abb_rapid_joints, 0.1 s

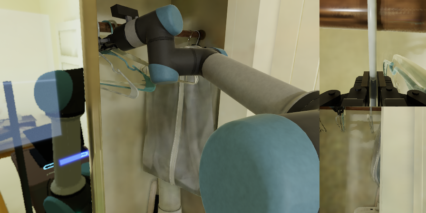R joints -204 -86 72 -149 -52 -10, 686 7 972, 94 25 -22, 26 -97 0, 6. Camera 27 331 946, 72 -65 -24, -67 -74 0
MoveAbsJ [-204.0,-86.1,71.6,-149.1,-52.1,-10.4], vmax, fine, tool0;
g_MoveTo 6.4;

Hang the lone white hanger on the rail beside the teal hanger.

MoveAbsJ [-203.9,-86.3,71.8,-149.2,-52.0,-10.4], vmax, fine, tool0;
g_MoveTo 2.5;
